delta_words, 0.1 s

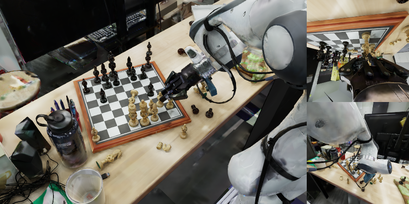R 33 711 671, -75 64 -18, 24 -1 -97, 20. Camera 798, 0 74 67, 100 0 0

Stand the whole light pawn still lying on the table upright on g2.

R right 2 down 9 away 3 tipaway 0 close 20
